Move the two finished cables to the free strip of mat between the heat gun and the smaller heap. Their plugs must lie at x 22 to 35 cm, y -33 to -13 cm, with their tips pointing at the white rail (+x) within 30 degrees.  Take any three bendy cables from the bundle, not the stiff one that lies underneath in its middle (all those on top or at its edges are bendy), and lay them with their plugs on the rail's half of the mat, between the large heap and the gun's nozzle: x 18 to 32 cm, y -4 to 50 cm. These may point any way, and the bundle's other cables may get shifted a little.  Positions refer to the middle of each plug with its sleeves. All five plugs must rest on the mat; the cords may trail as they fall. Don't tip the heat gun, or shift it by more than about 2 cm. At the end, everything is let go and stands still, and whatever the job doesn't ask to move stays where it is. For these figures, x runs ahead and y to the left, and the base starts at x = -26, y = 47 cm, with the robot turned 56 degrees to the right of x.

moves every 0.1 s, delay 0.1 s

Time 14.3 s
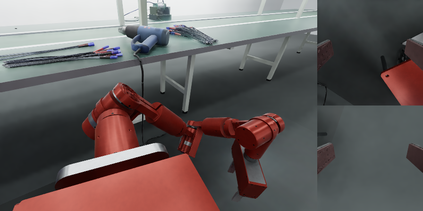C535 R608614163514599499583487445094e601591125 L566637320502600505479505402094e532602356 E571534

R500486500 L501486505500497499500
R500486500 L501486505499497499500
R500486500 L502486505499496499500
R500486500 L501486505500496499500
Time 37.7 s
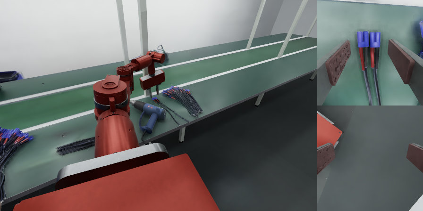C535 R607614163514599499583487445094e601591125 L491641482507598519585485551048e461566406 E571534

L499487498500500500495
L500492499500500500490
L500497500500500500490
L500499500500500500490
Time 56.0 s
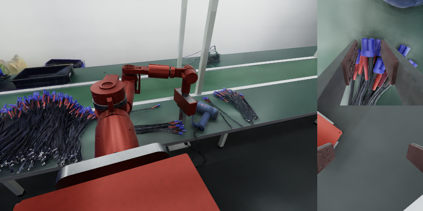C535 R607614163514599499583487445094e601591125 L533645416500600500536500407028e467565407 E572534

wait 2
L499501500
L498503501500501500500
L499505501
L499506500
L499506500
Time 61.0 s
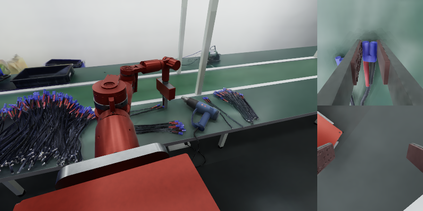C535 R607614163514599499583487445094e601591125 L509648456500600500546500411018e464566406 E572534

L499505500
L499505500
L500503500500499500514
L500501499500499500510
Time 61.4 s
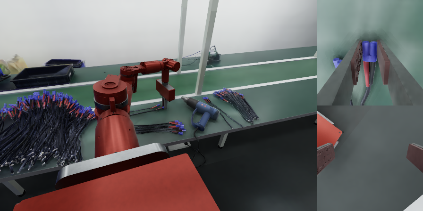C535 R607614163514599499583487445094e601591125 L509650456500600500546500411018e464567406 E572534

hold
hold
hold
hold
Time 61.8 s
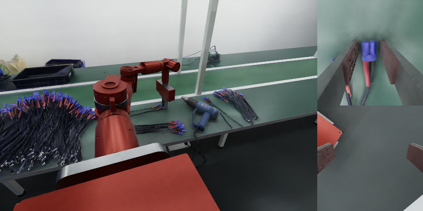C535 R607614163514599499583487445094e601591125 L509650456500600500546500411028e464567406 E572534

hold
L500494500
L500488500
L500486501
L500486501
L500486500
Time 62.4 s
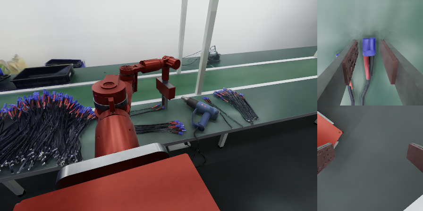C535 R607614163514599499583487445094e601591125 L509647456500600500546500411028e464566406 E572534

L500486500
L500492500
L500498500
hold
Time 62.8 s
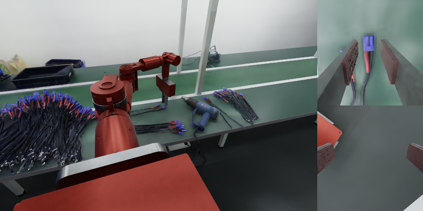C535 R607614163514599499583487445094e601591125 L509642456500600500546500411028e464565407 E572534

hold
L503499497500501500500e500500500
L512500490500504500500e501500500
L521500480500507500500e502499500
L528499469499509500500e501499500
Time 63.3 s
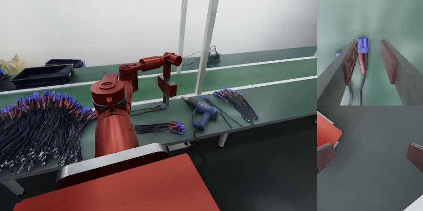C535 R607614163514599499583487445094e601591125 L511642454500600500544500410028e464565407 E572534

L532499460499511500500e502499500
L531499453500512500500e501499500
L528499448500513500500e501500500
L524499446500513500500e502500500
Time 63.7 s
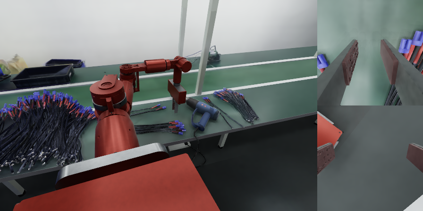C535 R607614163514599499583487445094e601591125 L525641434500600499527499404028e465565407 E572534

L518499446500513500500e502499500
L512498450500512500500e501499500
L507498457501510499500e501499500
L503499468501508500500e500499500
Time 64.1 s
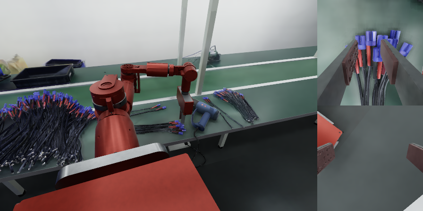C535 R607614163514599499583487445094e601591125 L532641413500600499511499401028e466564407 E572534

L501499482500505500500e502500500
L500499495e499500500
hold
hold
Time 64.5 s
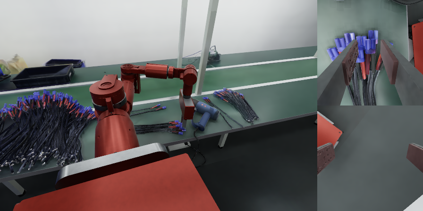C535 R607614163514599499583487445094e601591125 L533641404500600500503500400028e466564407 E572534

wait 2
L501505499e501501500
L502515499e502502500
L501516499e502503500
L500508499e501502500
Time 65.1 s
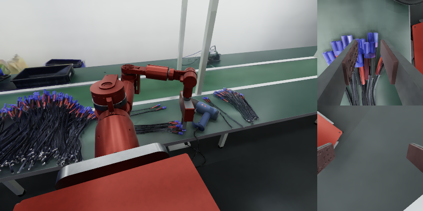C535 R607614163514599499583487445094e601591125 L533644404500600500503500400028e466565407 E572534

hold
hold
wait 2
L500502500
L500504500
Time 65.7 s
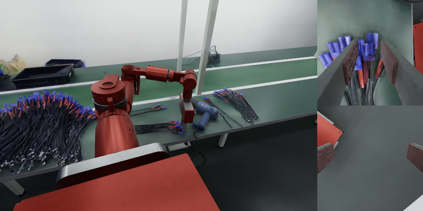C535 R607614163514599499583487445094e601591125 L533646404500600500503500400028e466565407 E572534

L500504500
L500505500
L500505500
L500504500500499500500
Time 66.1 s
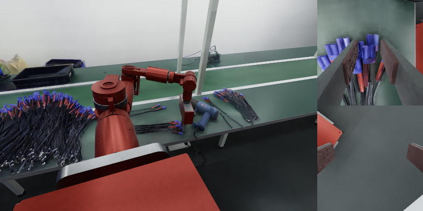C535 R607614163514599499583487445094e601591125 L533648404500600500503500400028e466566407 E572534

L500502500500499500495
L501501500500500500495
L500501500500500500490
L500500500500500500490
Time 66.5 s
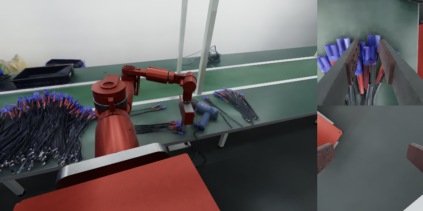C535 R607614163514599499583487445094e601591125 L533648404500600500504500400022e466566407 E572534

L500500499500500500490
L500500499500500500491
L500500499500500500492
L500500499499500500495
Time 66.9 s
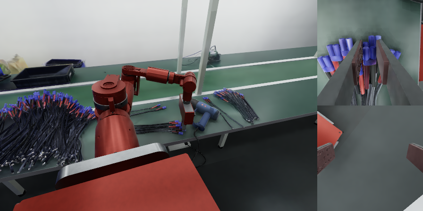C535 R607614163514599499583487445094e601591125 L533648405501600501504501400017e466566407 E572534

L500500499499500500495
L500499499500500500505
L500498499
L500498499
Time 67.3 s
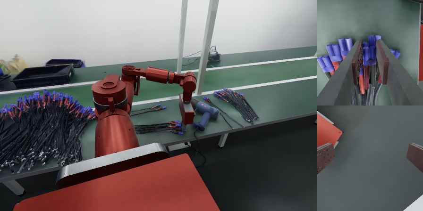C535 R607614163514599499583487445094e601591125 L533648405501600501504501400017e466566407 E572534

L500497500
L500497500
L500497500
L500492500
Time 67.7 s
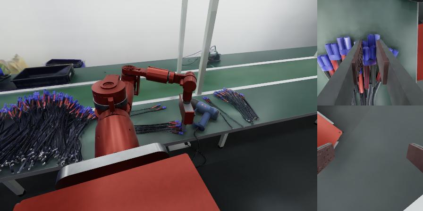C535 R607614163514599499583487445094e601591125 L533648404500600500504500400017e466566407 E572534

L500487500
L500486500
L500486500
L501492501
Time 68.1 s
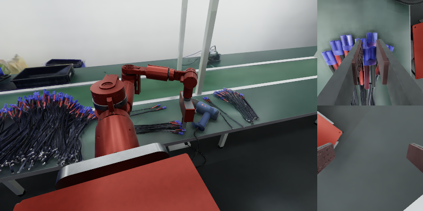C535 R607614163514599499583487445094e601591125 L533643404500600500504500400017e466565407 E572534

L501498501
hold
hold
L500500503e501500500
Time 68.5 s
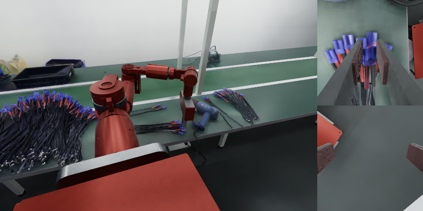C535 R607614163514599499583487445094e601591125 L533642404500600500504500400017e466565407 E572534

L501501512500497500500e501500500
L501503524499493500500e503500500
L499504534499491500500e503501500
L497505541499490501500e504502500
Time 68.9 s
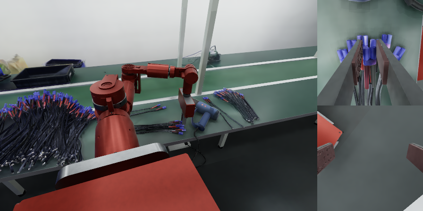C535 R607614163514599499583487445094e601591125 L533642412500600499511499401017e467565407 E572534

L493506547499488501500e505502500
L488507550500487500500e503502500
L484507549500487500500e503502500
L481506546500487500500e503502500
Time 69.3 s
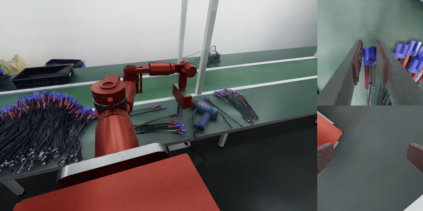C535 R607614163514599499583487445094e601591125 L529645433500600499529499404017e469566407 E572534

L479505540501489500500e502502500
L480504533501491500500e501501500
L484502524501493500500e502501500
L490501514500496500500e501501500
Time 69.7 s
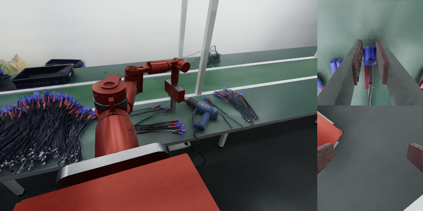C535 R607614163514599499583487445094e601591125 L521647449500600499544499410017e470566407 E572534

L496501505e501500500
hold
hold
hold
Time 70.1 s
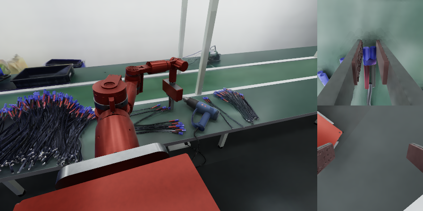C535 R607614163514599499583487445094e601591125 L519648451500600499546499411017e470567407 E572534

hold
L500501500
L499502500501500500500
L499504500
L499505500
L499504500
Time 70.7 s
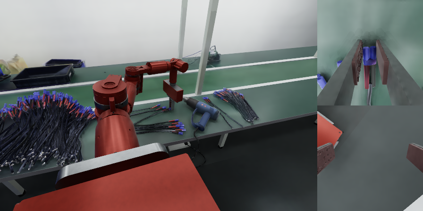C535 R607614163514599499583487445094e601591125 L520649451500600500545500411017e470567407 E572534

L500504500
L500503500500500500514
L500501500500500500512
hold
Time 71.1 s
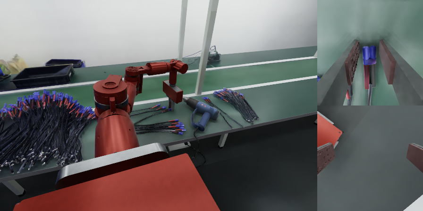C535 R607614163514599499583487445094e601591125 L520650451500600500545500411025e470567407 E572534

hold
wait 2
L500494500
L500488500
L500486501
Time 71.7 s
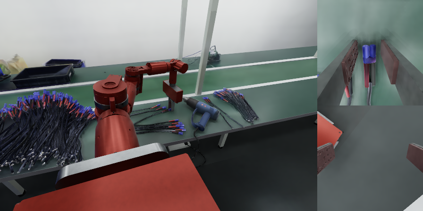C535 R607614163514599499583487445094e601591125 L519649451500600500545500411029e470567407 E572534

L500486501
L500486500
L500486500
L500486500
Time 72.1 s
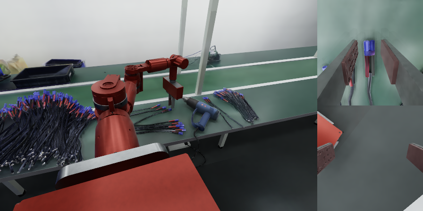C535 R607614163514599499583487445094e601591125 L519644451500600500545500411029e470566407 E572534

L501486500
L500486500
L500486500
L500486501
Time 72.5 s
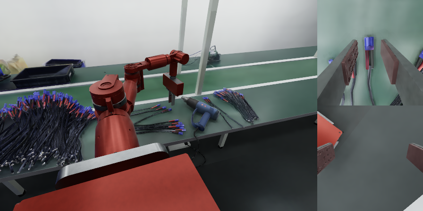C535 R607614163514599499583487445094e601591125 L519638451500600500545500411029e470564407 E572534

L500486501
L501492500
L501498500
hold
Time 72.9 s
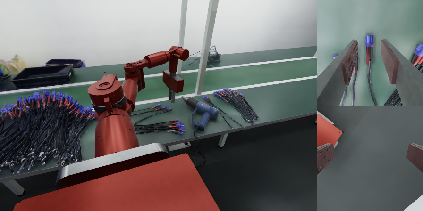C535 R607614163514599499583487445094e601591125 L519633451500600500546500411029e470563407 E572534

hold
hold
hold
hold
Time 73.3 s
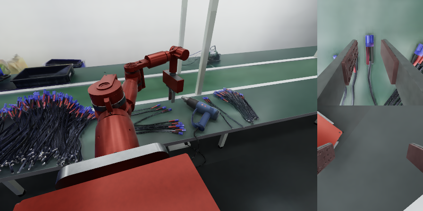C535 R607614163514599499583487445094e601591125 L519633451500600500546500411029e470563407 E572534

hold
hold
hold
hold
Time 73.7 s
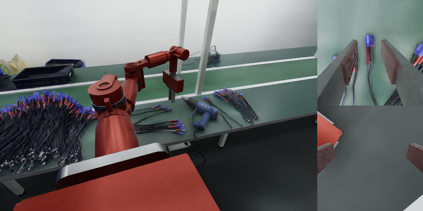C535 R607614163514599499583487445094e601591125 L519633451500600500546500411029e470563407 E572534

hold
hold
hold
